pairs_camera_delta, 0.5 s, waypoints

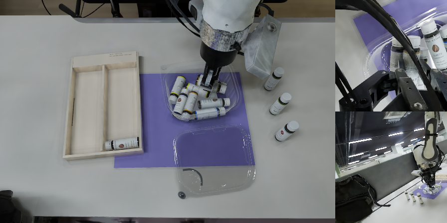R 106 -72 606, 2 44 90, -37 84 -40, 22. Camera 553, -1 -44 -90

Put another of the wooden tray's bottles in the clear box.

position x=-3 y=-4 z=-4 rotation rx=-0.5 ry=-0.5 rz=+0.0 grip=-22
